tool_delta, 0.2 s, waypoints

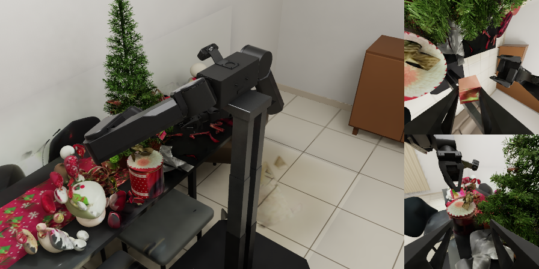R -100 1040 1603, -90 13 -42, -43 0 90, 69. L -189 1021 1507, 42 77 48, 55 -64 54, 36. Base. Camera 2069, 0 56 83, 100 0 0

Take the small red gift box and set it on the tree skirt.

R449513439509549498501 L500544580468480491495 B500500499
